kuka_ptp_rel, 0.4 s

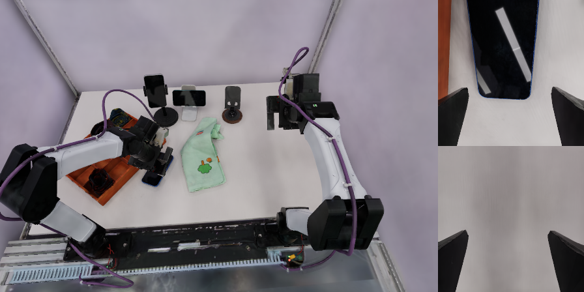R joints -3 66 67 -47 -2 -1, 300 -313 231, 70 0 -72, 0 -100 0, 86. L joints -33 88 54 -35 -4 -9, 255 146 59, 31 -14 -94, -40 -92 0, 86. Camera -203 -71 835, 57 -4 -82, -7 -100 0

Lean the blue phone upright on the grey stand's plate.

R: PTP_REL {A1 0.23, A2 0.22, A3 0.04, A4 -0.05, A5 0.44, A6 0.24}
R: GRIP(86.0)
L: PTP_REL {A1 0.65, A2 3.37, A3 -2.48, A4 6.47, A5 0.26, A6 1.39}
L: GRIP(86.0)
